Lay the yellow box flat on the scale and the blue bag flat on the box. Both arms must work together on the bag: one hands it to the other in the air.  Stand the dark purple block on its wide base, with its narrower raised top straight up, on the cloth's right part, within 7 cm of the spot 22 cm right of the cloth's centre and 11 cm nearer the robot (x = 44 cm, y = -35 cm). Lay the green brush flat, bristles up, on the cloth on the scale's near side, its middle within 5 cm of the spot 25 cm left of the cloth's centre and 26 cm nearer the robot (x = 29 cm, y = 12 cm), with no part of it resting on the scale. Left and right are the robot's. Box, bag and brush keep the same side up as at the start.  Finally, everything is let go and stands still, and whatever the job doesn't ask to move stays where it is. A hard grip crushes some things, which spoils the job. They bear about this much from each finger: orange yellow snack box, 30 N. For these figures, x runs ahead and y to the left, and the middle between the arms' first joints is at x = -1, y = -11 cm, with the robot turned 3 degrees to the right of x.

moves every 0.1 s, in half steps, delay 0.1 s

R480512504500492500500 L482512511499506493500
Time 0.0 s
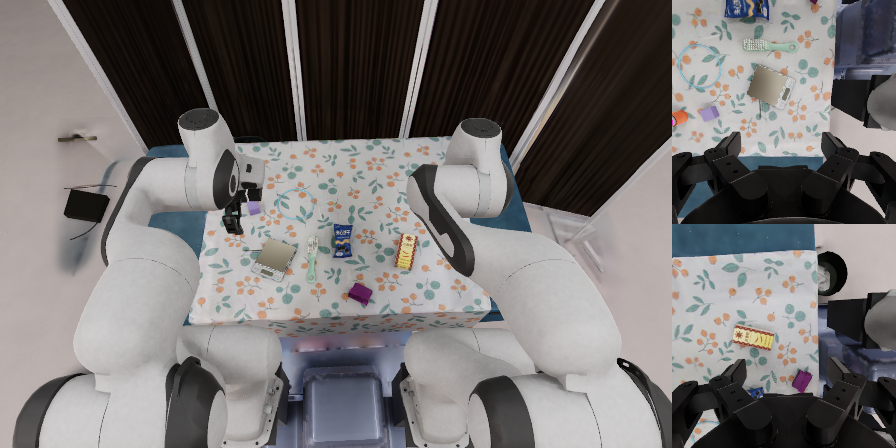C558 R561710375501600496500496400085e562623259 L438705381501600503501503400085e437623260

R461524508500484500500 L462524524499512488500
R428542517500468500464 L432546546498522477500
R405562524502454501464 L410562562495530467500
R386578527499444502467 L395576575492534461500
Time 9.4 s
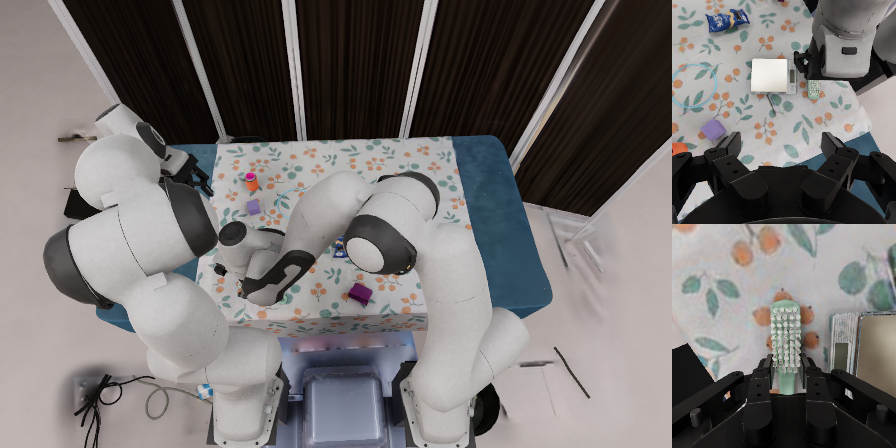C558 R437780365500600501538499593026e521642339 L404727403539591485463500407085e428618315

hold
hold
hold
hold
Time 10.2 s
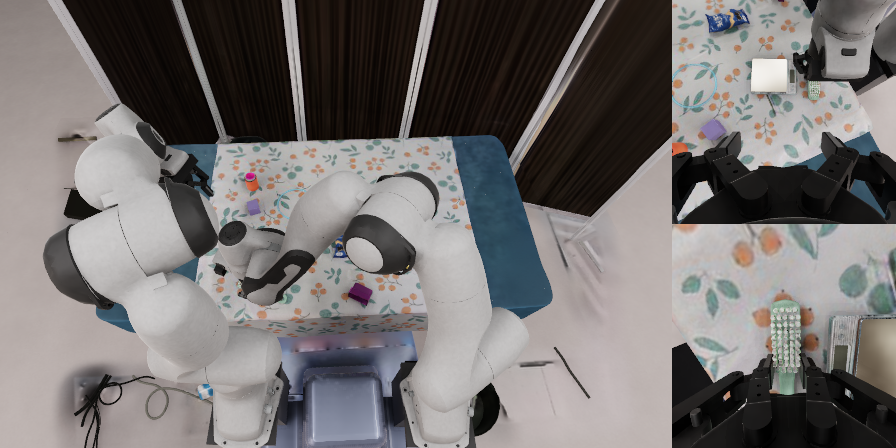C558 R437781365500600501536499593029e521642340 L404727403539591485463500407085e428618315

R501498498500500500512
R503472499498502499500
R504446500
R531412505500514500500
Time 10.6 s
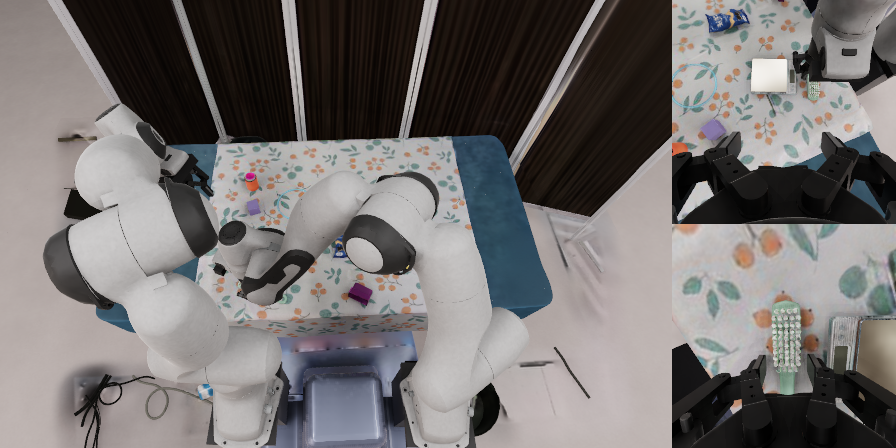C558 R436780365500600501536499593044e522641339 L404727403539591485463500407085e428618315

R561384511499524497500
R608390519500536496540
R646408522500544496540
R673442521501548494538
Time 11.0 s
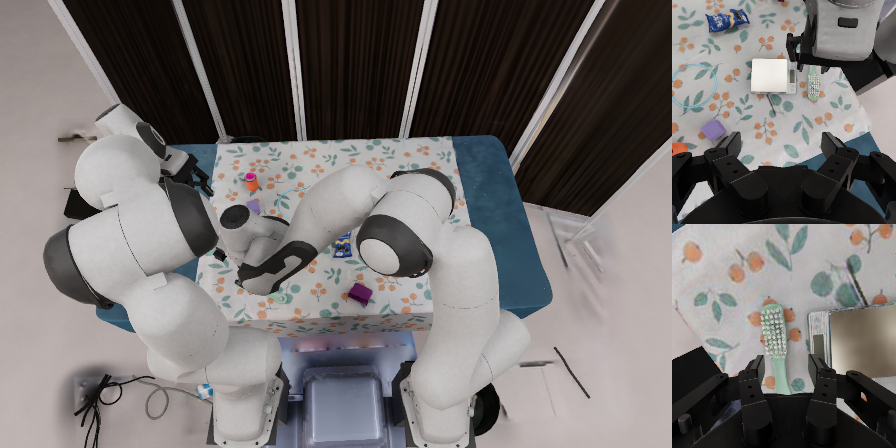C558 R440768369498600500547501588051e528635335 L404727403539591485463500407085e428618315

R686466518501552494530
R683480514502554496522
R676484515503556497513
R671486517503556497505
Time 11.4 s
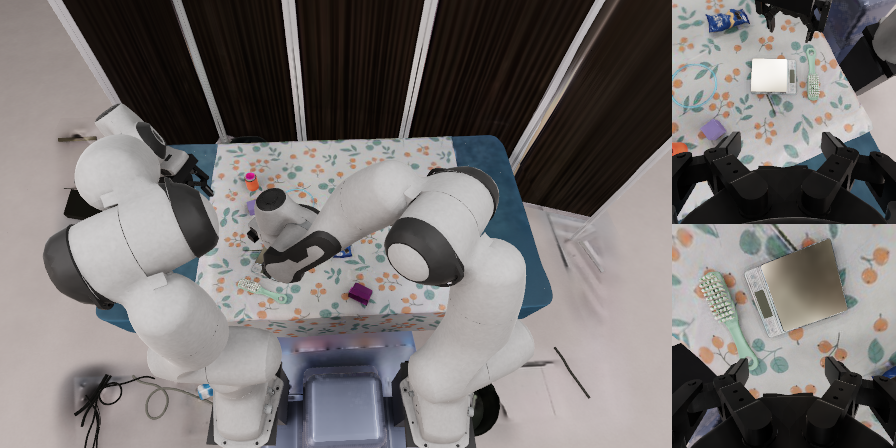C558 R463763376500600499567501575083e539626328 L404727403539591485463500407085e428618315

R670484519503556497500
R667484520505556498500
R665484519505556498500
R665484519505558498500
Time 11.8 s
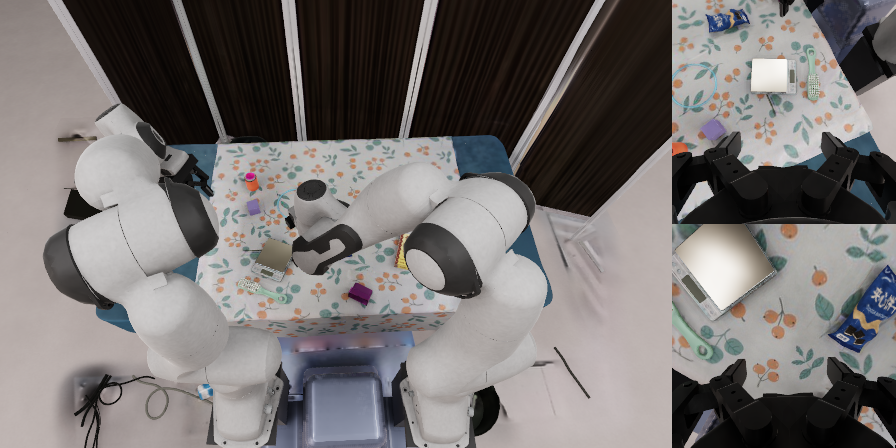C558 R485762381500600498584501555085e546621321 L404727403539591485463500407085e428618315

R663486518505558498500
R661486519503558497500
R659486519503556499500
R656488520503556499500
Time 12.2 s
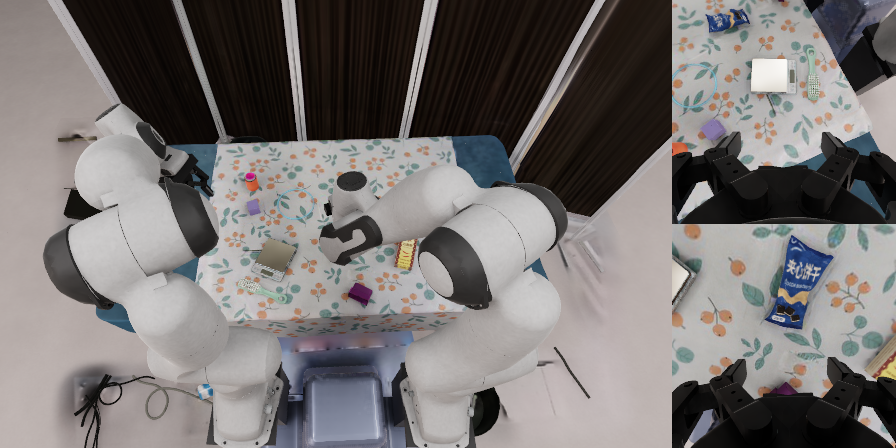C558 R508761387500600499595500531085e551618316 L404727403539591485463500407085e428618315

R654488519503556499500
R654490521503556497500
R650492519503556497500
R644502518503556499500
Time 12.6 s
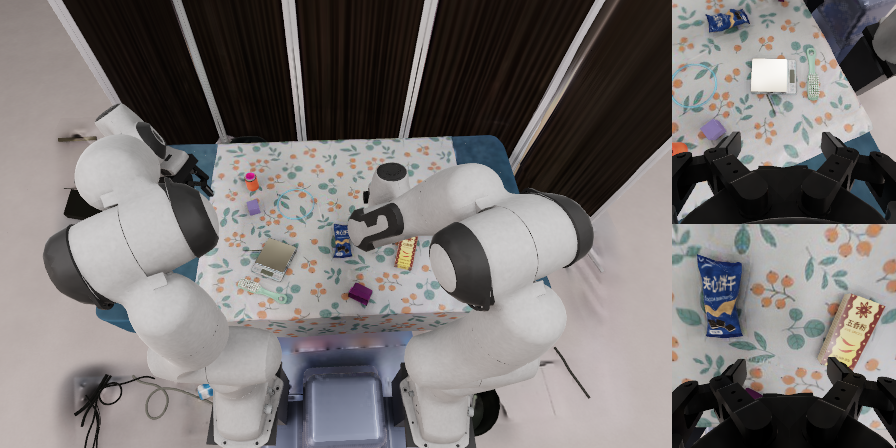C558 R531760393500600499600500505085e556617313 L404727403539591485463500407085e428618315

R640512516503554499500
R607532508501546498500
R572552501501536498500
R534548494499524497500
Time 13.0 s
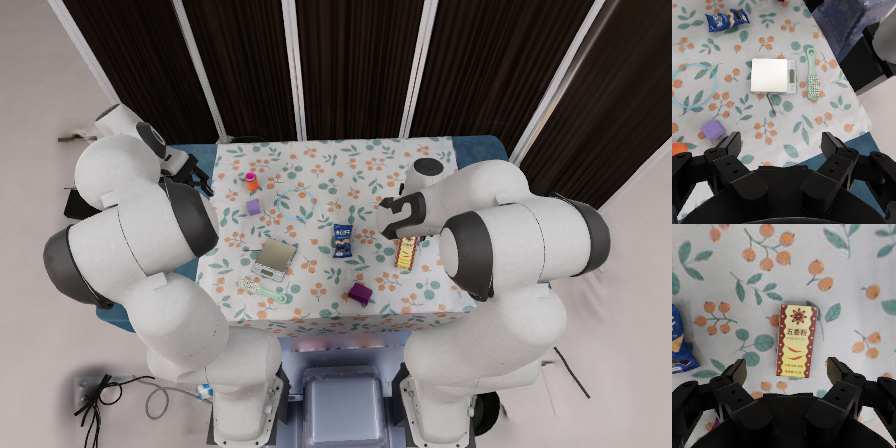C558 R551761397500600500598500481085e560617315 L404727403539591485463500407085e428618315

R511538490499514497500
R502524490499508497500
R502512492499506497500
R503506495
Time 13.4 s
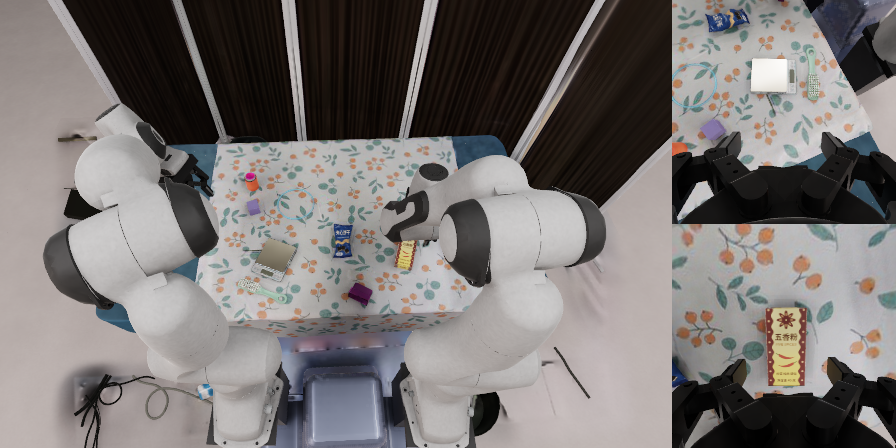C558 R554766397499600500597500475085e561619319 L404727403539591485463500407085e428618315

R503504495
R503504495
R501504494
R501504494
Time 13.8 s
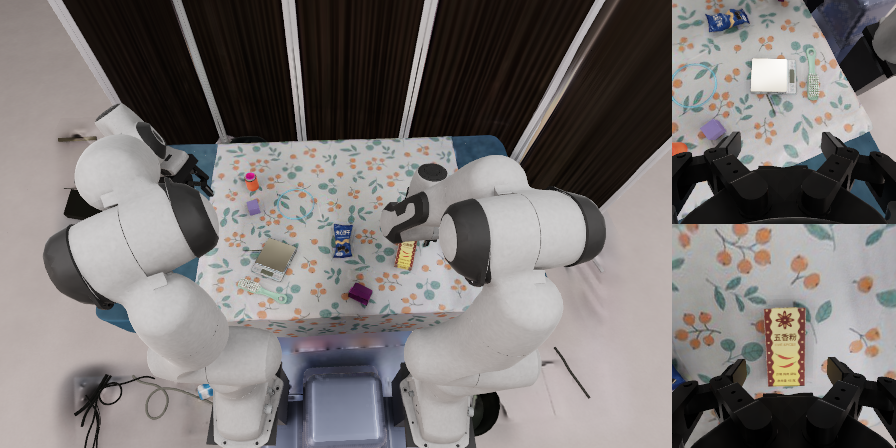C558 R554766397501600500596499473085e561619319 L404727403539591485463500407085e428618315

R500504496
hold
hold
hold
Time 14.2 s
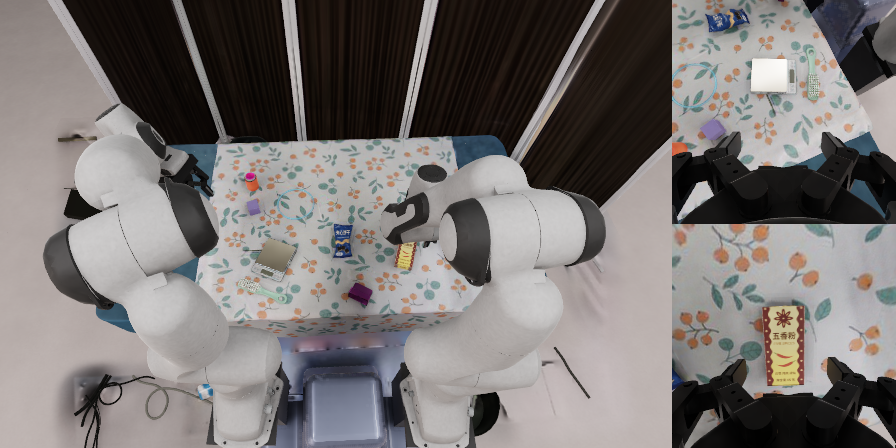C558 R554766396501600499596499473085e561619320 L404727403539591485463500407085e428618315

hold
R497526501
R497554503
R497572501
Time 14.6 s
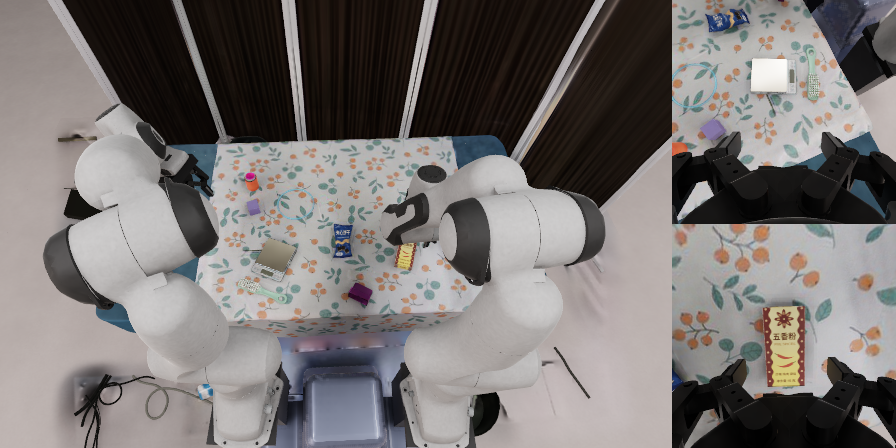C558 R554767397501600500596499473085e561619321 L404727403539591485463500407085e428618315

R498578499
R501566503
R506550507
R508528512
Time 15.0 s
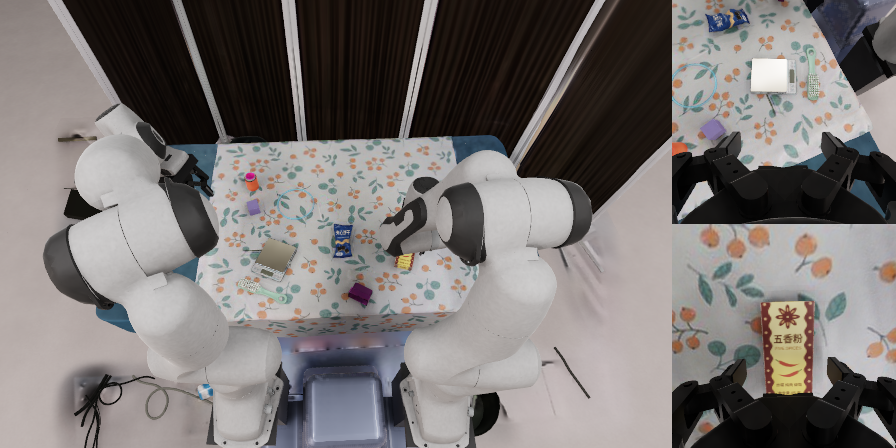C558 R552777395500600500596500474085e562623329 L404727403539591485463500407085e428618315

R508512515
R507504514
R507500514
R508500512
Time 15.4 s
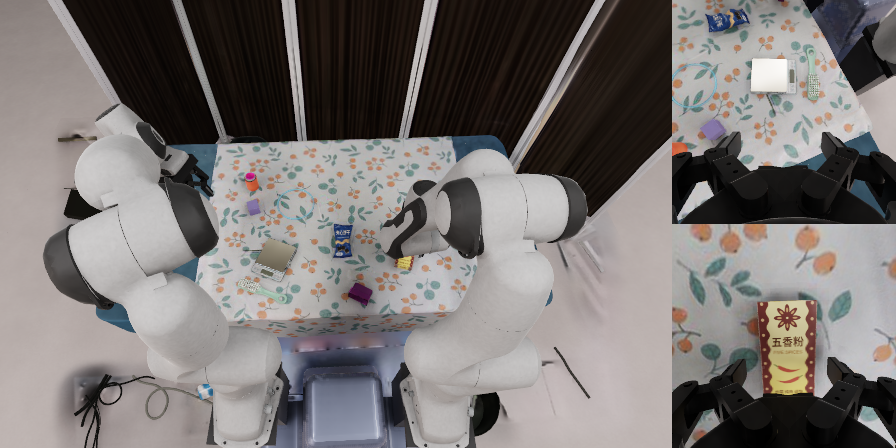C558 R552780395500600499596500473085e562624332 L404727403539591485463500407085e428618315

R508500512
R505500509
R502502505
hold
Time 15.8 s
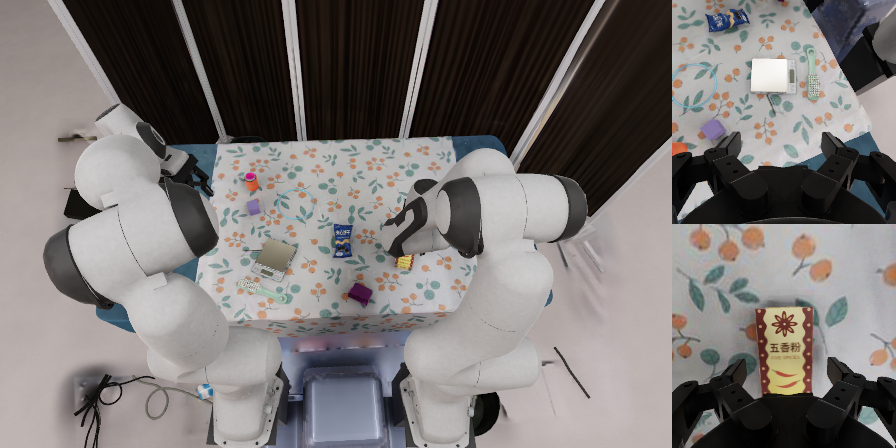C558 R554779397500600500596500473085e562624333 L404727403539591485463500407085e428618315

hold
hold
hold
hold
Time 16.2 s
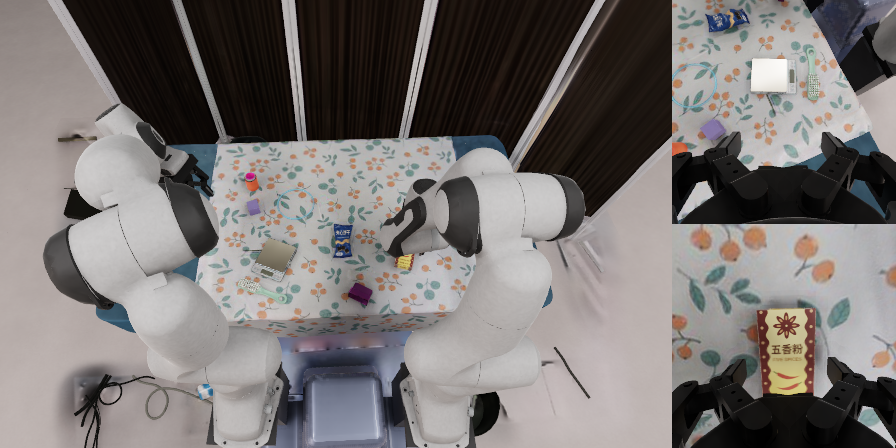C558 R553780397501600500596499473085e562625333 L404727403539591485463500407085e428618315

hold
R501498498500500500468
R501498498500500500468
R501498498500500500471
R501498498500500500480
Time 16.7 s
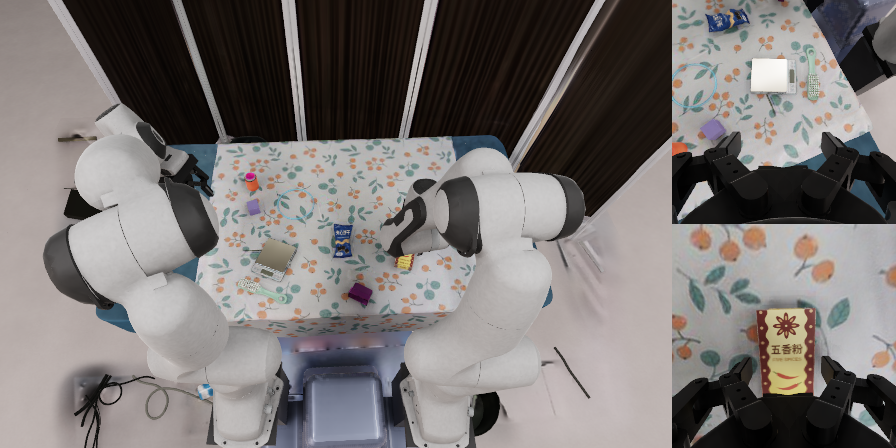C558 R553780397501600500596499473068e562625333 L404727403539591485463500407085e428618315

R501498498500500500488
hold
R501474498
R501450498
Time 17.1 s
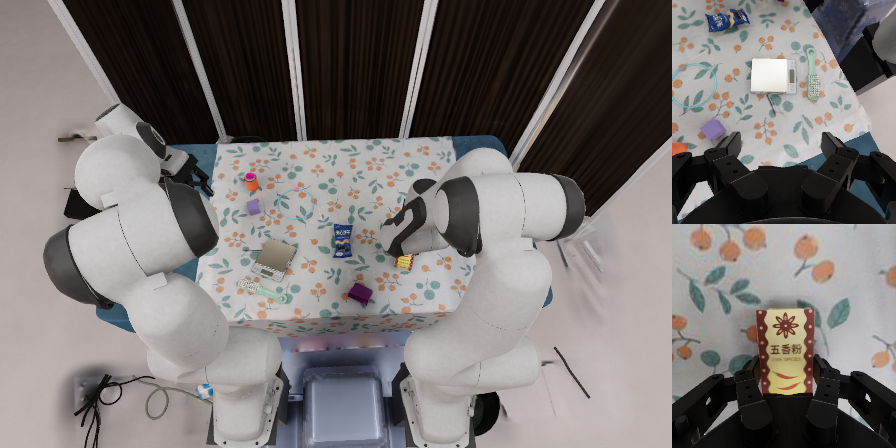C558 R553780397501600500596499473052e562624333 L404727403539591485463500407085e428618315

R501424498
R498406499
R496420498
R498444495
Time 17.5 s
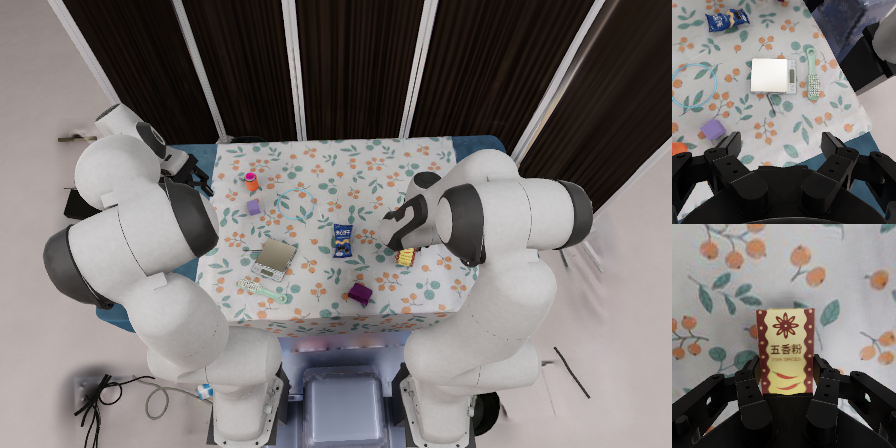C558 R554773398502600499596498472052e561622327 L404727403539591485463500407085e428618315

R498470490
R500488487
R498496486
R498496486
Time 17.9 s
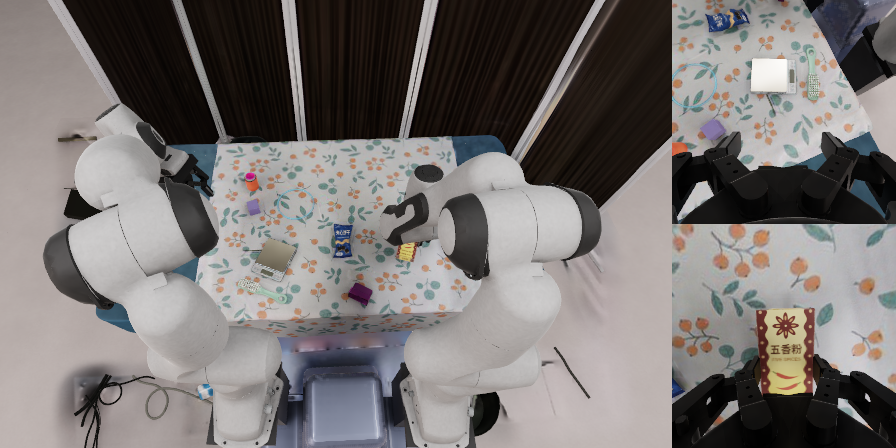C558 R554768398502600500596498472052e561620322 L404727403539591485463500407085e428618315

R498494490
R500492496
R501492498
R500494500
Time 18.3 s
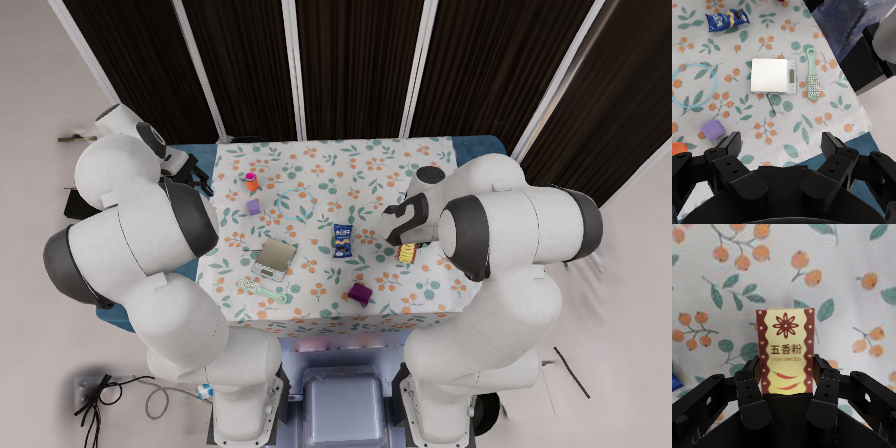C558 R553768397501600499596499473052e561619321 L404727403539591485463500407085e428618315

hold
hold
hold
hold
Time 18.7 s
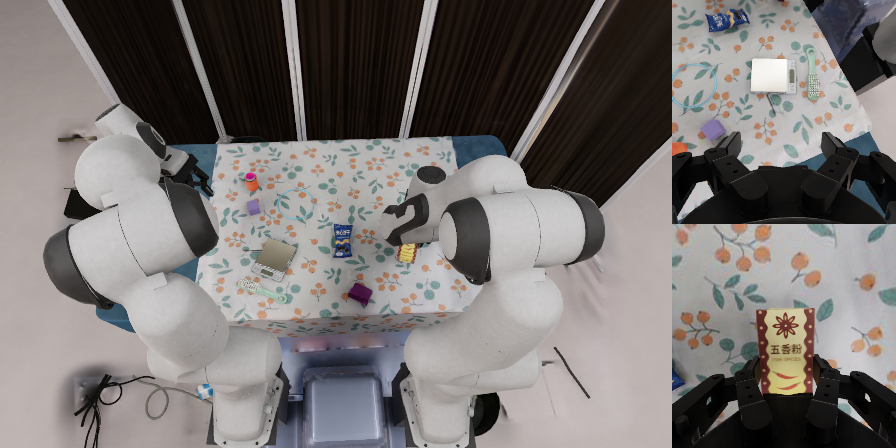C558 R553767397501600500596499473052e561619320 L404727403539591485463500407085e428618315

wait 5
R476492500500504500500
R452480500500508500500
R415474498500526500500
R384470499500542500500
R366472499501556498500
R359480501501564498500
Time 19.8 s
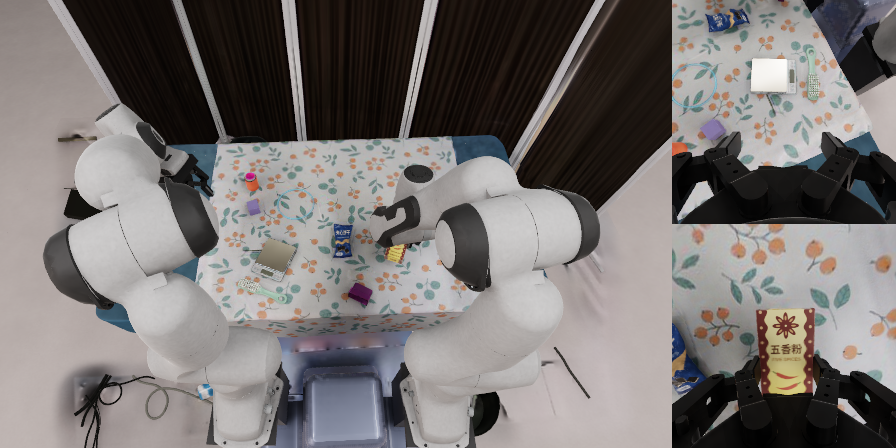C558 R542765396500600500593500462052e558619318 L404727403539591485463500407085e428618315

R359486501501566498500
R363492500499568497500
R366498504499568497500
R366506508499568497500
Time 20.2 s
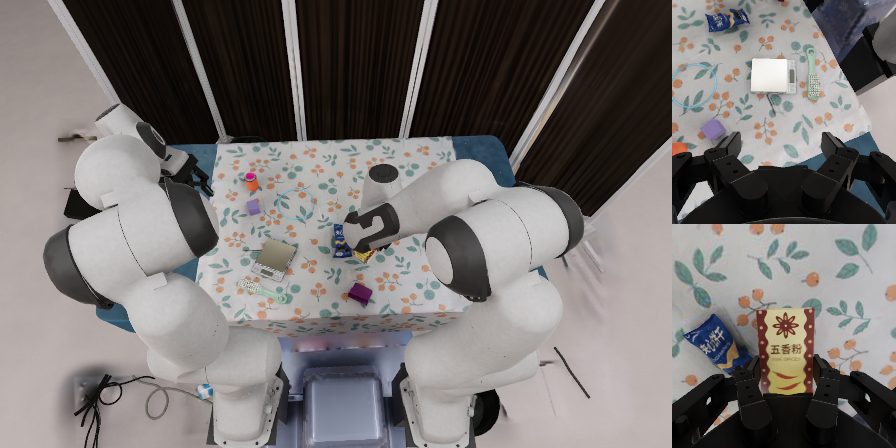C558 R521762394500600500576500435052e554619318 L404727403539591485463500407085e428618315

R365510510499568497500
R363514511498570499500
R360514512498570499500
R360514512497568497500
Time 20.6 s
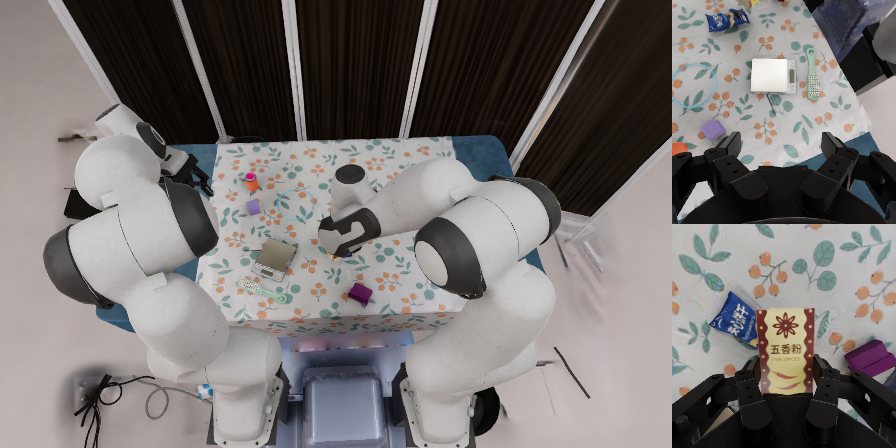C558 R501761393499600500550500413052e549620321 L404727403539591485463500407085e428618315

R360514512497568497500
R359514514499568497500
R358514516500570496500
R360516517500570496500
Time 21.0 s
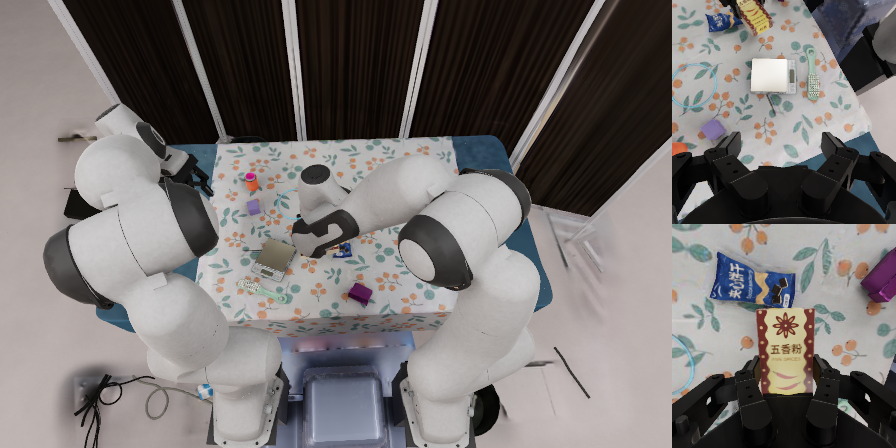C558 R480761391498600499518499402052e543624326 L404727403539591485463500407085e428618315

R365522519500566496500
R372526520501564494500
R391538522501556494500
R408546523503550495500
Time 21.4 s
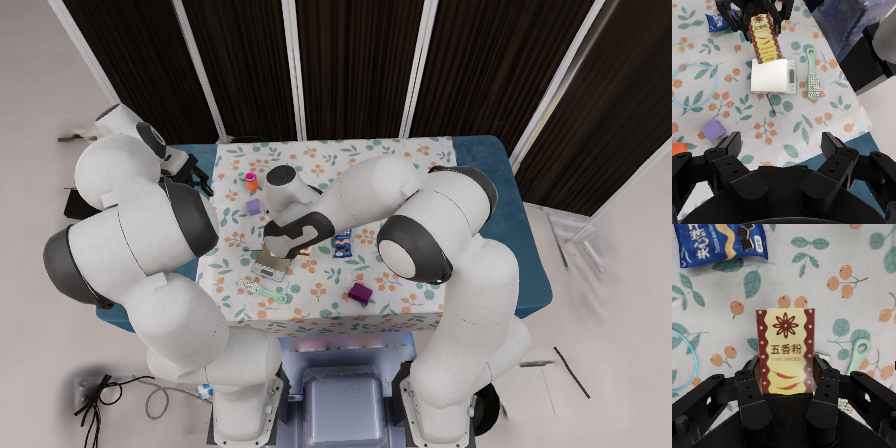C558 R460761390498600498486497401052e535629331 L404727403539591485463500407085e428618315

R431556525503540495500
R451562526503532493500
R469562525503522493500
R480558524505514494500
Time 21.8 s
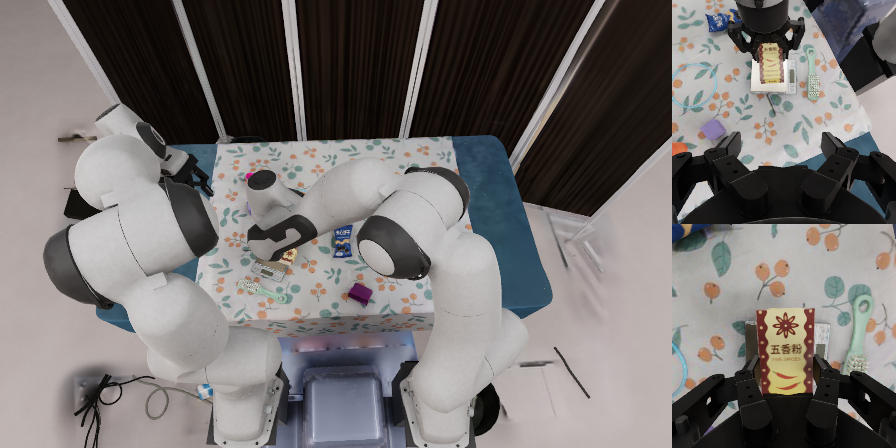C558 R450767390498600497468496405052e528634335 L404727403539591485463500407085e428618315

R487548523504510495500
R490540522506506496500
R490532522508504497500
R490528522507504499500
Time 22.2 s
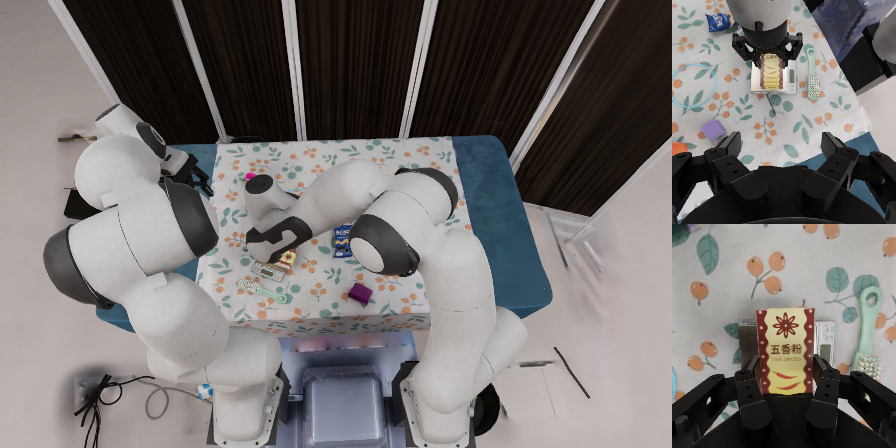C558 R449772390500600495464496407052e525638337 L404727403539591485463500407085e428618315

R488522521509504500500
R488520521509504500500
R489516519509502500500
R489516519509502500500
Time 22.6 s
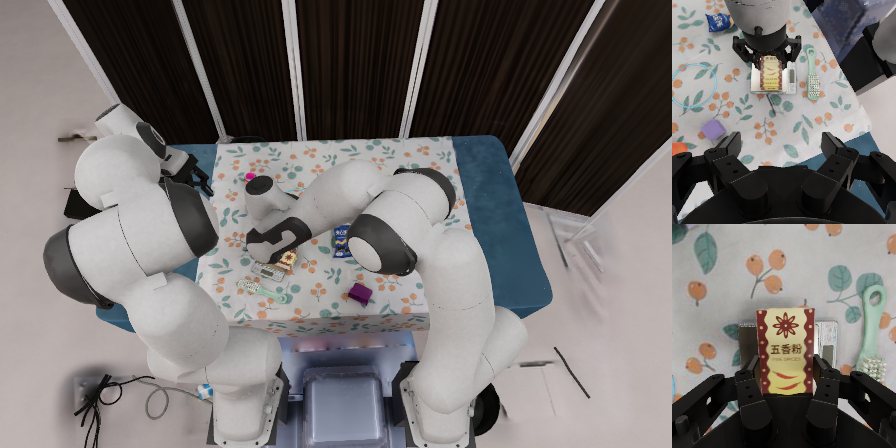C558 R449774391500600495464496407052e524639338 L404727403539591485463500407085e428618315

R489514519509502500500
R489514519509502500500
R491514515507502499500
R493512510
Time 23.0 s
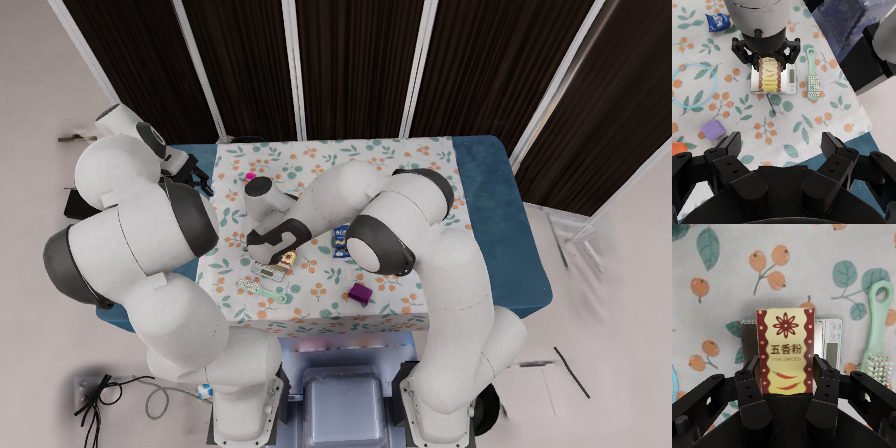C558 R449774392500600498463498407052e524639338 L404727403539591485463500407085e428618315

R496506505
hold
hold
hold
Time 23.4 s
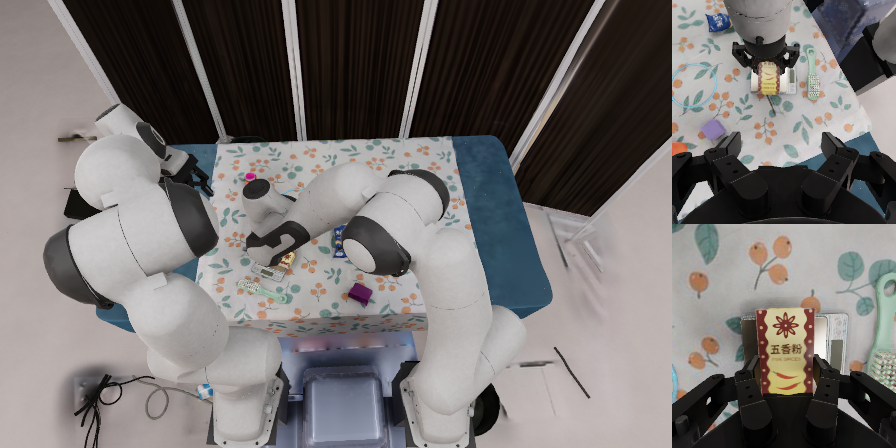C558 R448776393500600499463499407052e522640339 L404727403539591485463500407085e428618315

hold
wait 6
R503498499500500500518
R503498499500500500518
R503498499500500500515
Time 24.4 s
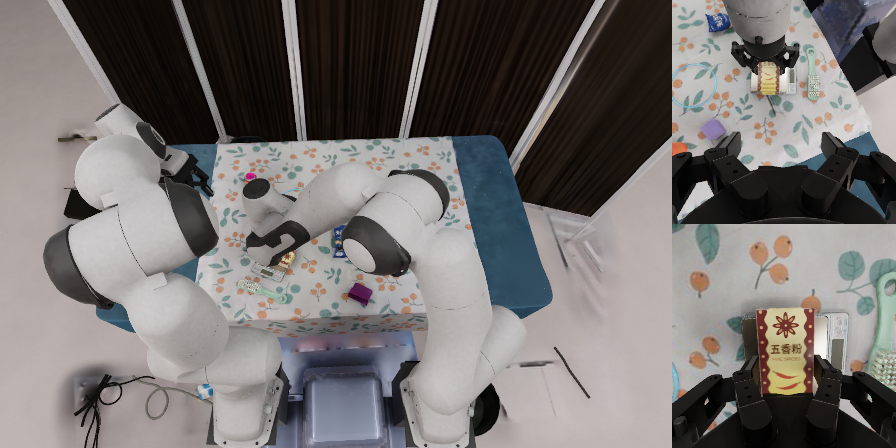C558 R448776393500600499463500407059e522640339 L404727403539591485463500407085e428618315

R503498499500500500506
R503470497
R505444498499498502500
R526416492501484507500
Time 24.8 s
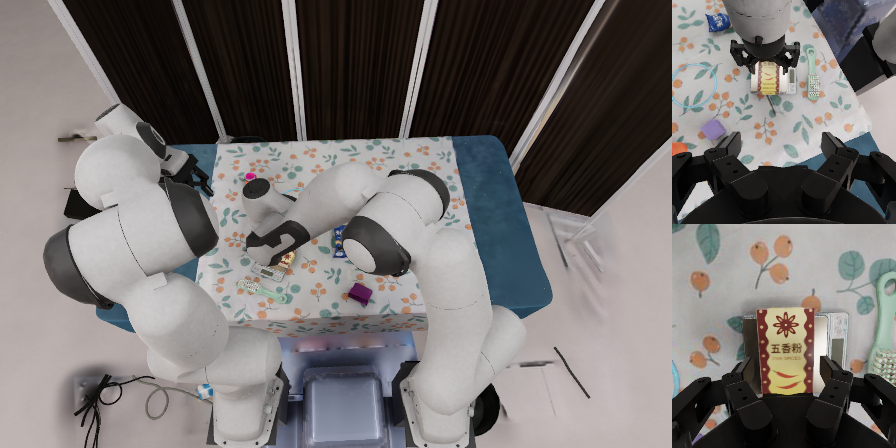C558 R447775394500600500463500407069e523640338 L404727403539591485463500407085e428618315

R549400481502470514500
R584412466502454521516
R609432456503444528516
R626462448501438531513
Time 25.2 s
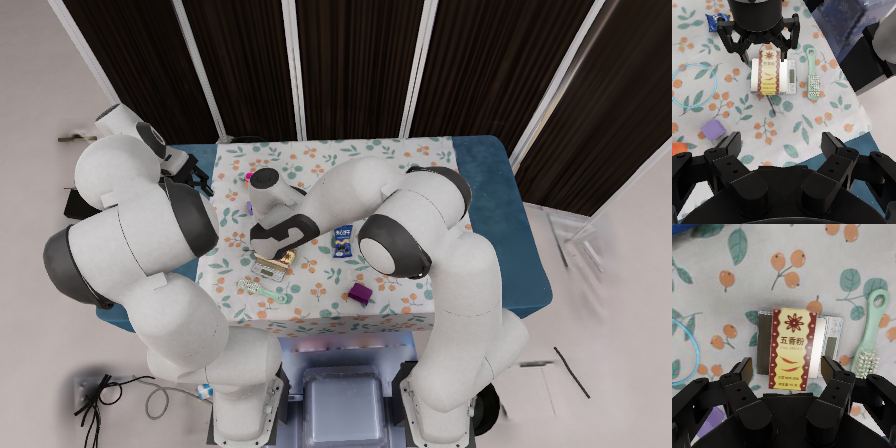C558 R451763394492600502476500403076e531632334 L404727403539591485463500407085e428618315

R631484446501438531500
R602496457502454523500
R593500461503456521500
R561498469503466517500
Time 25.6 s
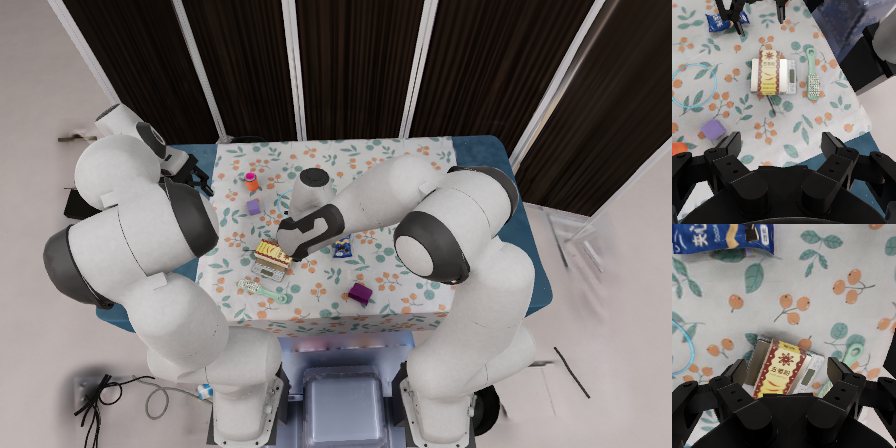C558 R468760389478598497503498400085e543625328 L404727403539591485463500407085e428618315

R564498466500460520500
R549496474501468516500
R569498470499458522500
R585500464495450526500
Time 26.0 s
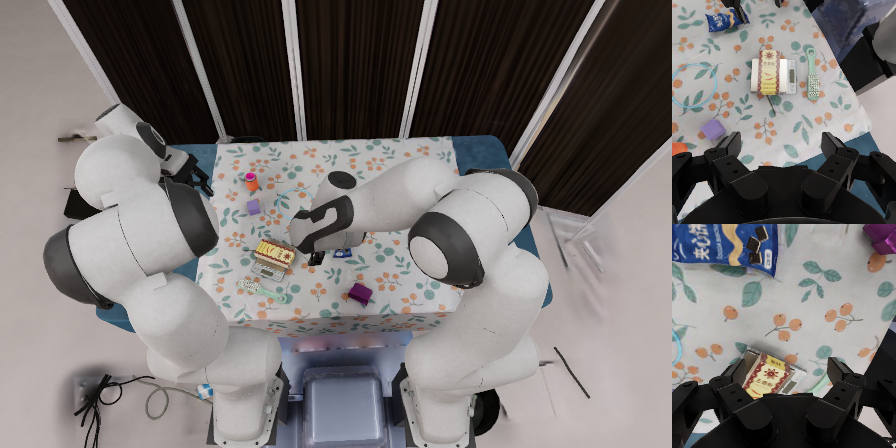C558 R477761386471595493519499402085e548622326 L404727403539591485463500407085e428618315

R602500457488440530500
R611500455488436532500
R611498456484434534500
R603496453482434534500
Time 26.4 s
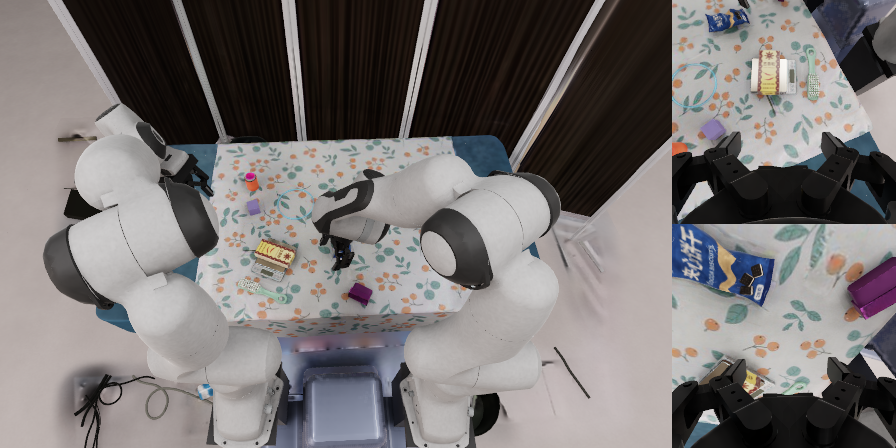C558 R492763381464591479545498411085e553621324 L404727403539591485463500407085e428618315

R599498453480436535500
R600502456479434532500
R593512461475434530500
R585524469473436529500
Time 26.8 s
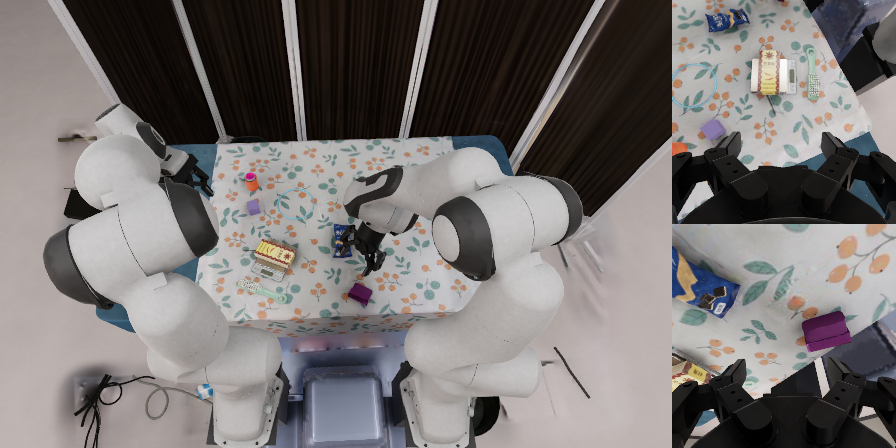C558 R510763374463583459571497430085e559621326 L404727403539591485463500407085e428618315

R555540481474448528500
R530554492476458524500
R505542498482472520500
R490528502486482516500
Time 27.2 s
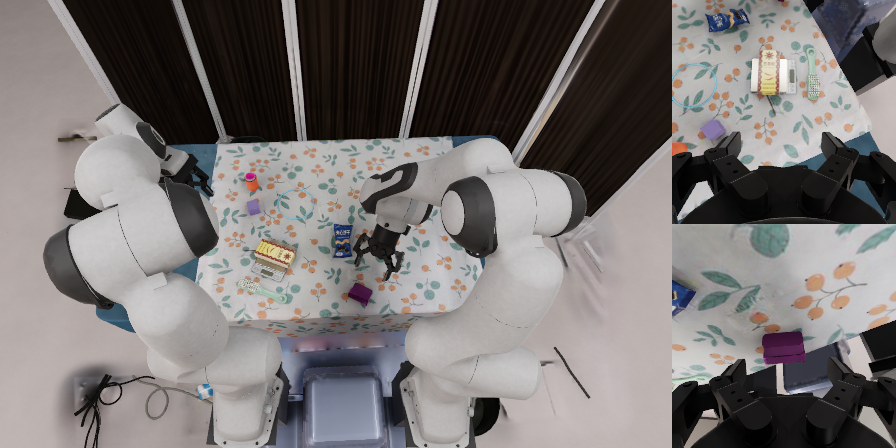C558 R522768370470576442586496449085e565626335 L404727403539591485463500407085e428618315

R487510505491490514500
R489498506495492511500
R491494505496494509500
R492492503496494509500
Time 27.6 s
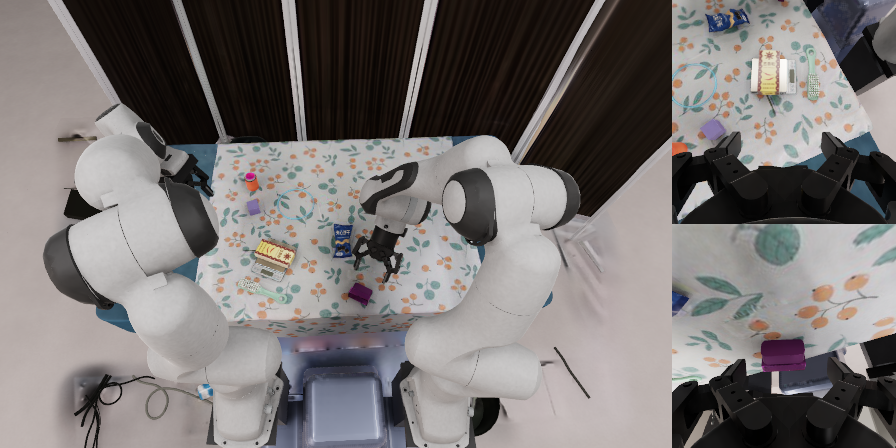C558 R521771370469573439588497453085e567630341 L404727403539591485463500407085e428618315

R494496504497496507500
R495500502497498505500
R497502501
hold
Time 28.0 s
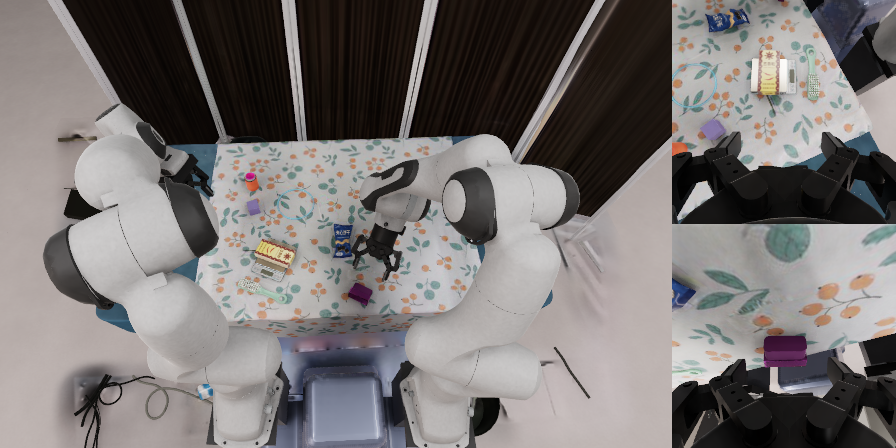C558 R521770370469571437589499455085e567630342 L404727403539591485463500407085e428618315

hold
hold
hold
hold
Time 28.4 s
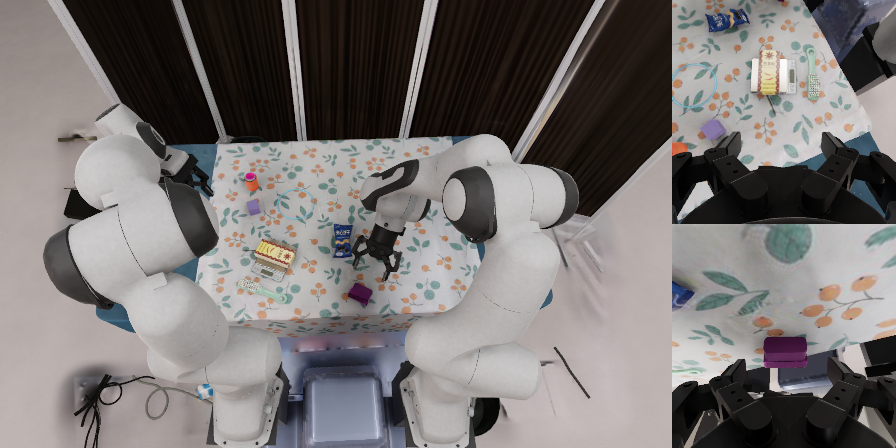C558 R521771370468571437589500455085e567631343 L404727403539591485463500407085e428618315

hold
R490512484
R481526469
R476540456
R473552450
R473552454
R476546462
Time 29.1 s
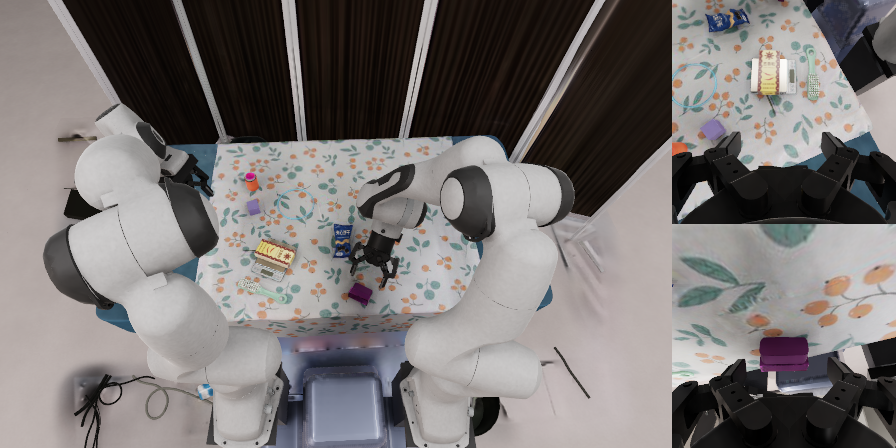C558 R518775365469570435590499456085e567632344 L404727403539591485463500407085e428618315

R481536474
R484528482
R487518490
R489514495
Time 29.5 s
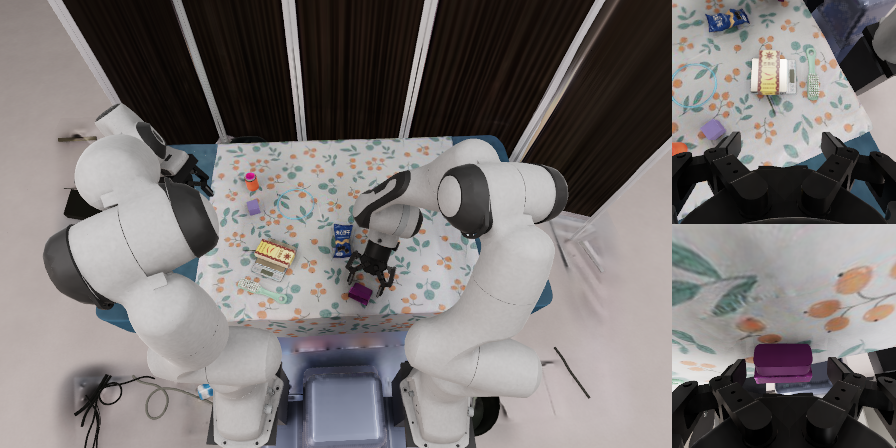C558 R517779361469569435590498456085e566634347 L404727403539591485463500407085e428618315

R490510498
R490508498
R490508498
R490508498
R493506497
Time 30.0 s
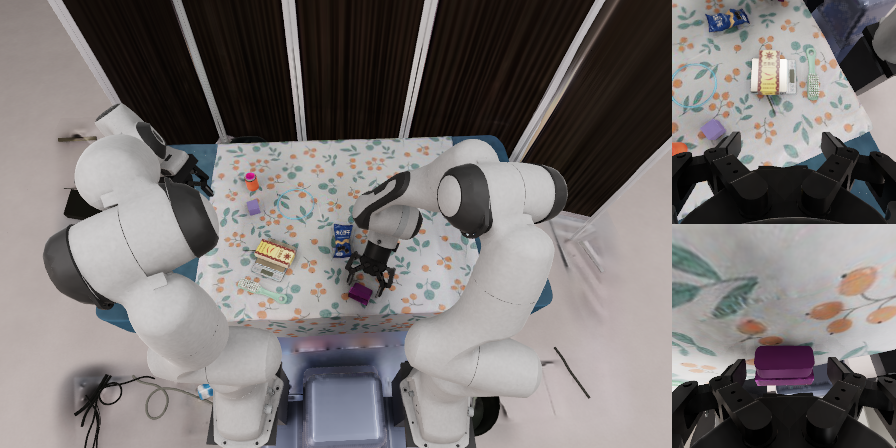C558 R516780361469570436590499455085e566634347 L404727403539591485463500407085e428618315

R495504496
hold
hold
hold
